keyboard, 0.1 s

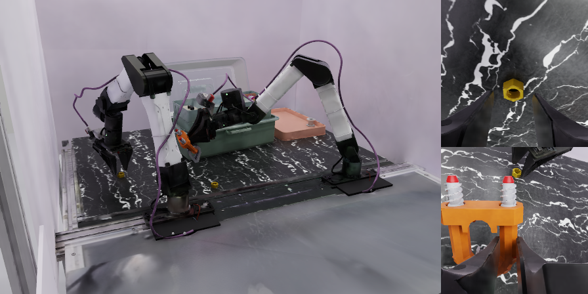R -111 455 1230, -93 19 -30, -35 -29 89, 17. L -354 553 1195, -17 98 12, 61 1 79, 42. Camera 583, 0 37 93, 100 0 0

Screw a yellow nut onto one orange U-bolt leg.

R> x17 L> x1
